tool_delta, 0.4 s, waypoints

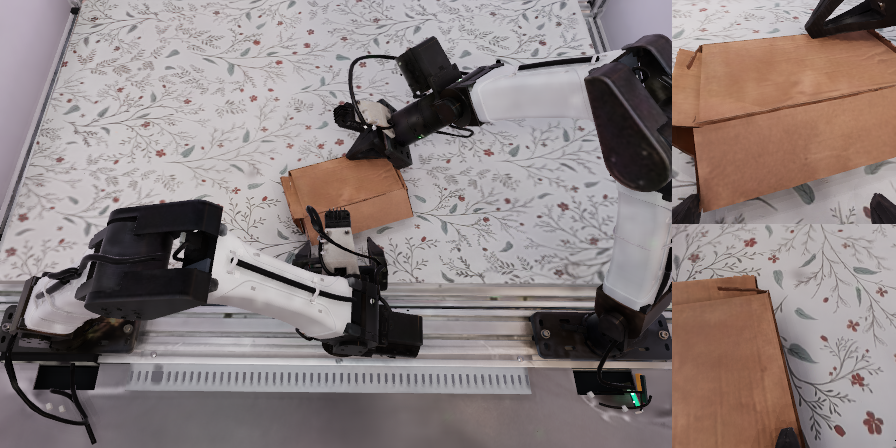R 42 686 473, -76 64 -7, -11 -2 99, 0. L 17 708 313, -2 44 90, 100 -5 4, 93. Camera 750, 2 90 45, 100 -2 0

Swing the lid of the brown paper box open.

R492495504502495503500 L483495503500502507499
